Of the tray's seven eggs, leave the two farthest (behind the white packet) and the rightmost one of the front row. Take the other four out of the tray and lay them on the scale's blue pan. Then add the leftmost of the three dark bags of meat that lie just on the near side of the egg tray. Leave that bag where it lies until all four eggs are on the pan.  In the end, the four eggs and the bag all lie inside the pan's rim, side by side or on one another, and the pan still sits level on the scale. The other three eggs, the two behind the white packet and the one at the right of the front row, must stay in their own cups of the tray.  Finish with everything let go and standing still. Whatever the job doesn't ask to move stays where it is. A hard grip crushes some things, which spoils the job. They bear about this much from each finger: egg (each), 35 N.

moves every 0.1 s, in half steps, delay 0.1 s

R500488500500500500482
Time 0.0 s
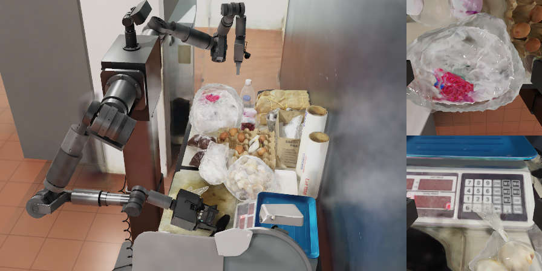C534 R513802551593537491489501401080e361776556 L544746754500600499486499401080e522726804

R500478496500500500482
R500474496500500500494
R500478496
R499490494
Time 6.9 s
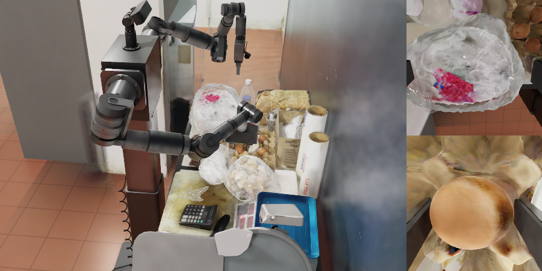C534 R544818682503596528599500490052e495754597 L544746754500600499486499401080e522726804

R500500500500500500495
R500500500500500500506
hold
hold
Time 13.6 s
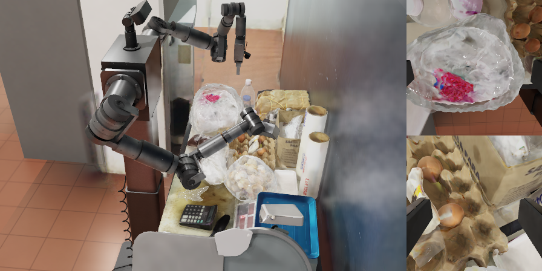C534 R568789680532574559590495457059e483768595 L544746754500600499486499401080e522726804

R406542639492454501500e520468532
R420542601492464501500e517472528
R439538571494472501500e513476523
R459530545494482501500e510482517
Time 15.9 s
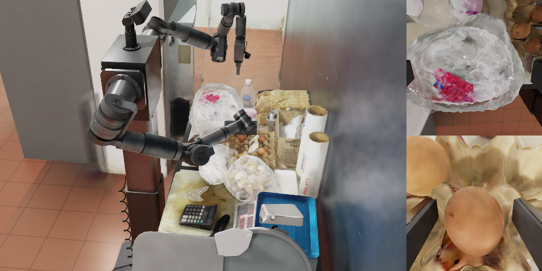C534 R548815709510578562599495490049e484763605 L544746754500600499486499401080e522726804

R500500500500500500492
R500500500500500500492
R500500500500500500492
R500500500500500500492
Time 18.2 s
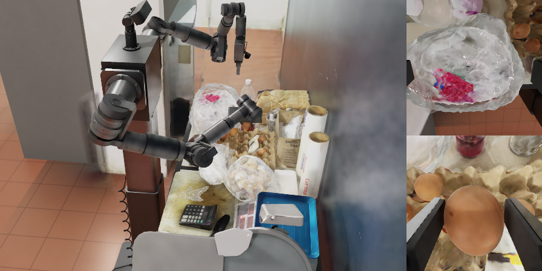C534 R557790697518576562597495478040e488761598 L544746754500600499486499401080e522726804

R607484354506546503500e491528457
R617490316506554503500e489530451
R617500276505560506500e486532445
R605510237503566508500e484530441
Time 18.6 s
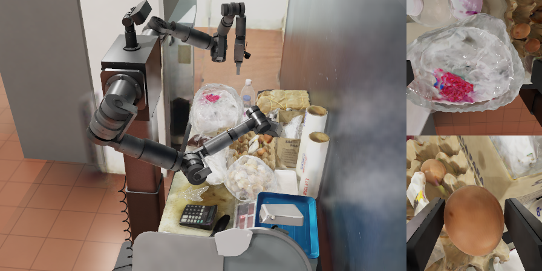C534 R581788659539575553581499442040e486766589 L544746754500600499486499401080e522726804

R583522207503570508500e479532438
R555532188501572510500e477530436
R520540180499574512500e477528436
R488542185497572512500e475524438
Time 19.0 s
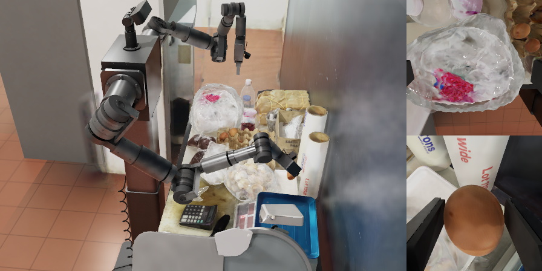C534 R594793594556579526539503408040e482772577 L544746754500600499486499401080e522726804

R457542209497566512500e476522444
R438538245497558512500e477518450
R434532294497548510500e479514458
R444522349497536506500e484510467
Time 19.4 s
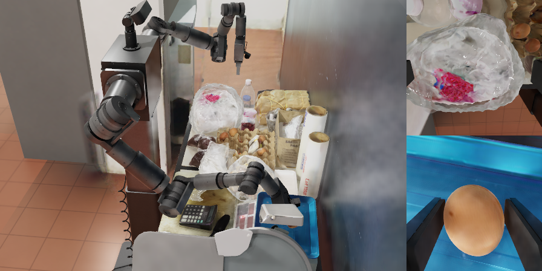C534 R583801539554584499496502400040e478776567 L544746754500600499486499401080e522726804

R465512413498522504500e490506481
R485504469500508502500e497502492
R497500494
hold
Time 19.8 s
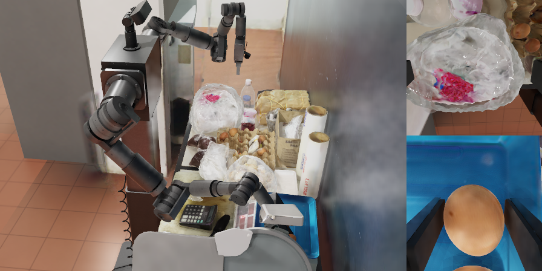C534 R579803528552585494486501401040e476777563 L544746754500600499486499401080e522726804

hold
hold
R500496502500500500518
R500494500500500500518
R500484500500500500505
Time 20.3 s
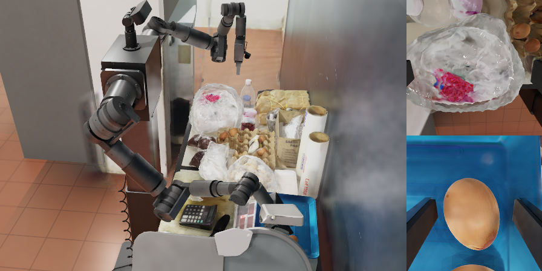C534 R578803528552585494486501401057e476777563 L544746754500600499486499401080e522726804

R500474500
R502470498
R502470498
R502470500
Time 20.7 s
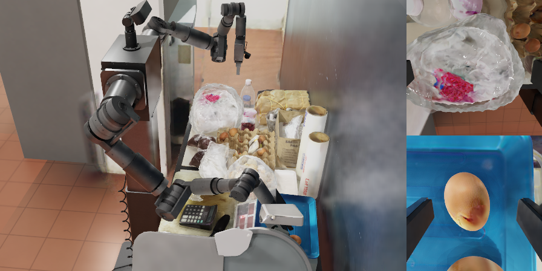C534 R578798528552585494486501401057e478775563 L544746754500600499486499401080e522726804

R502470500
R502470498
R502482498
R502494498
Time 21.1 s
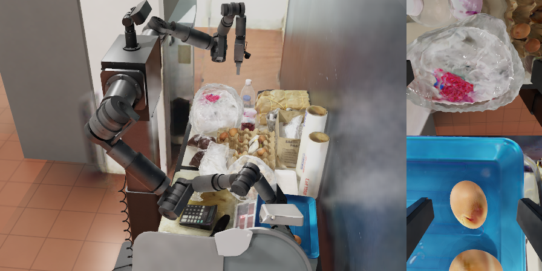C534 R578792528552585494486501401057e480773562 L544746754500600499486499401080e522726804

hold
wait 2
R505498513500496500500e500500502
R521492550500488498500e503498510
R539484598499478494500e506496521
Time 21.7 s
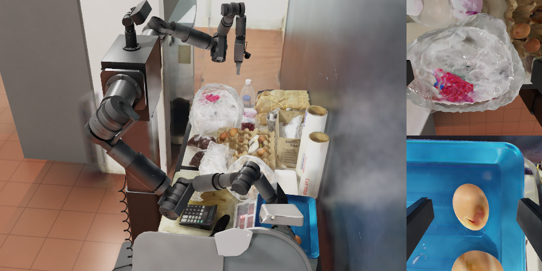C534 R580791532553585496490501401057e481773564 L544746754500600499486499401080e522726804

R550480647501466492500e509494531
R551476694501456492500e512492541
R543472731501450492500e515488547
R526472761501444490500e516488551
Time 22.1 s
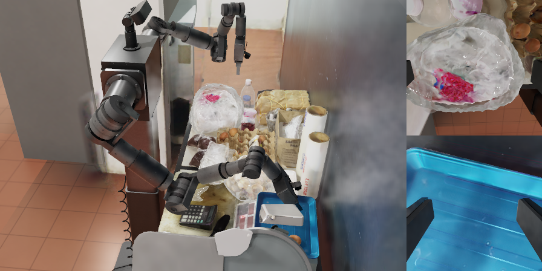C534 R590786572557581514521502402057e483771571 L544746754500600499486499401080e522726804

R502474779499440490500e514486555
R471482793497436494500e514482559
R441490792498434496500e514480559
R411498779498436496500e510480557
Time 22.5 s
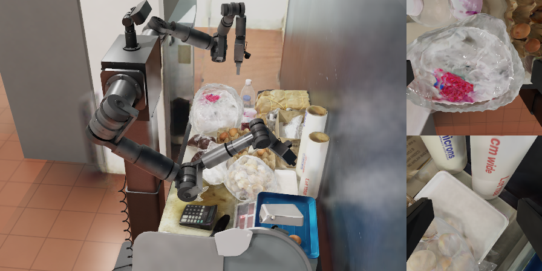C534 R585782633548578540563500422057e486768582 L544746754500600499486499401080e522726804

R387512756496438498500e508480555
R371524725492442501500e508478551
R364534694490448503500e507478549
R364540659490452503500e505480546
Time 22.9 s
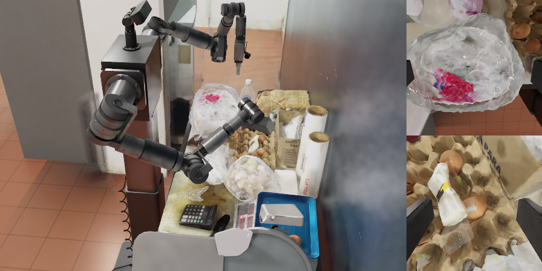C534 R558787683527581553590499456057e488764593 L544746754500600499486499401080e522726804

R371544627488458503500e504482540
R384546597488464503500e504482534
R401544571490470503500e503486528
R421540549490478503500e502488522
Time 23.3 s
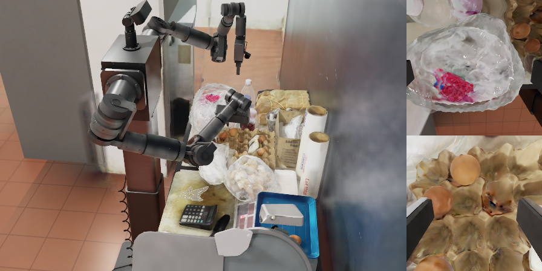C534 R533797704509585552598500483057e488760600 L544746754500600499486499401080e522726804

R445528532492486501500e502490516
R470516517496492500500e501494508
R488506505e500498502
hold
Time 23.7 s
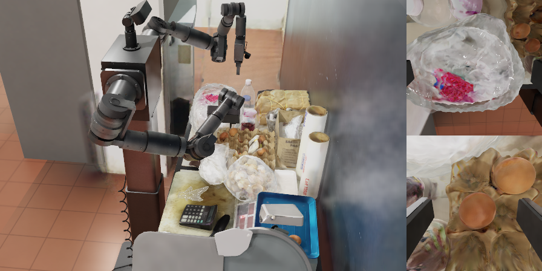C534 R525801709505587549599500490057e488759602 L544746754500600499486499401080e522726804

hold
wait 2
R502530504e492510501
R505588510e476528505
R501600506e470530505
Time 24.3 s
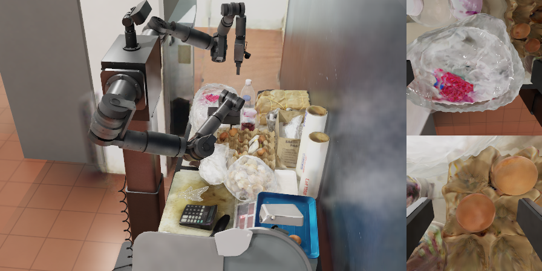C534 R527809710506586550599499490057e487760603 L544746754500600499486499401080e522726804

R496552500e484516502
R496512498
hold
hold
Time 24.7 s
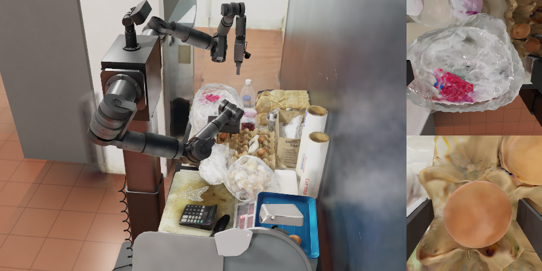C534 R526816710505587549599500489057e484763603 L544746754500600499486499401080e522726804

hold
R500500500500500500495
R500500500500500500495
R500500500500500500492
R500500502500500500492
R500500500500500500492
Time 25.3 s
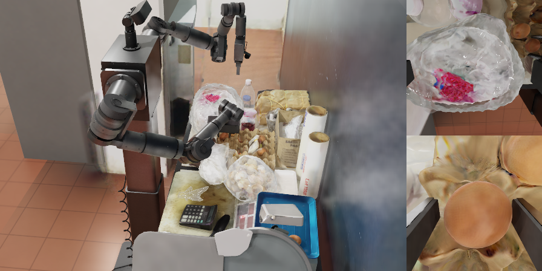C534 R526816710505587549599500489047e484763603 L544746754500600499486499401080e522726804

R500500500500500500492
R500500500500500500492
R500500500500500500495
R500500500500500500495
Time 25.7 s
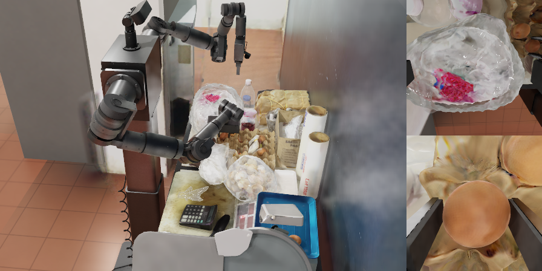C534 R526816710505587549599500490043e484763603 L544746754500600499486499401080e522726804

R500500500500500500506
hold
hold
hold
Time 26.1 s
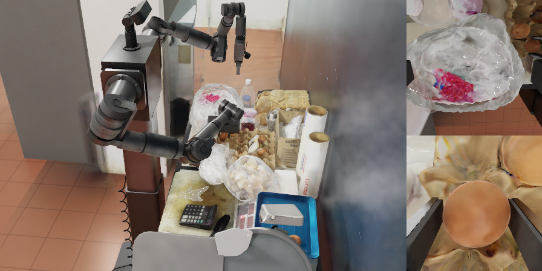C534 R526816710505587549599500490043e486762603 L544746754500600499486499401080e522726804

R500466500e510490499
R500404496e528468497
R503392494e532464497
R506444497e518480498
R504486500
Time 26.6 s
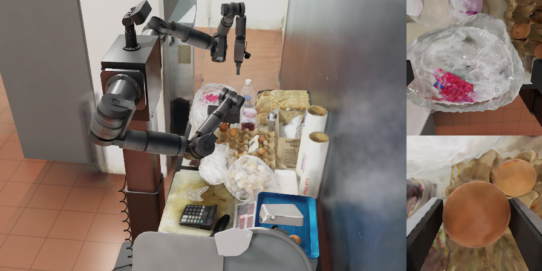C534 R526800709505587550599500490043e489758603 L544746754500600499486499401080e522726804

hold
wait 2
R504496500502502500500e498502500
R516486496504506498500e494508497
R533474490508514497500e489516495
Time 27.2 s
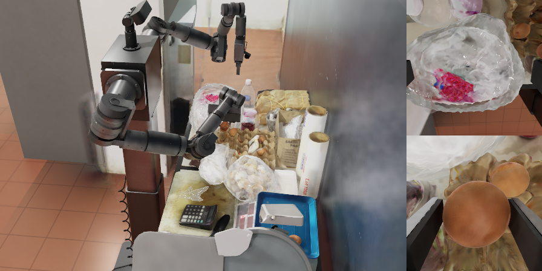C534 R528798709507586550599499488043e488759602 L544746754500600499486499401080e522726804

R550462481514520497500e483526490
R570456460515528494500e476534486
R591452434517538492500e470538483
R608456404517546492500e466542480
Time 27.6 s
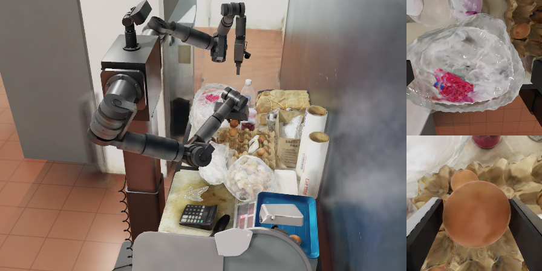C534 R543788700523579556594496467043e484764600 L544746754500600499486499401080e522726804

R624464364516556496500e464542480
R629478319512564497500e461542478
R621498276510570499500e457544472
R601522238506576501500e455544471
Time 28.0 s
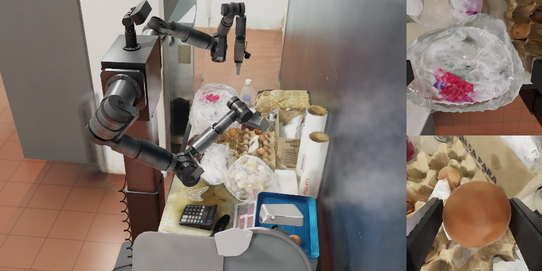C534 R571782663551573545568497427043e476773595 L544746754500600499486499401080e522726804

R569542209500578504500e453542471
R534556195499576508500e455538471
R496564197495574511500e457534470
R461566213493570511500e459530472
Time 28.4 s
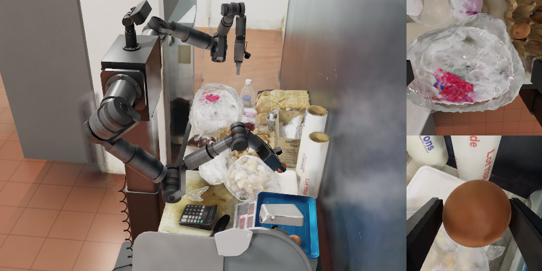C534 R581793598564576508517497401043e467781590 L544746754500600499486499401080e522726804

R437558247493562511500e461526474
R428550295493550511500e470520479
R438536352493536509500e478514484
R459522416497522506500e487508491
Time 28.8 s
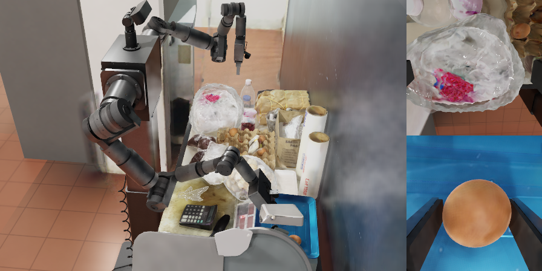C534 R567803553556581480479491403043e461785585 L544746754500600499486499401080e522726804

R485508469498508502500e496502496
R497500494
hold
hold
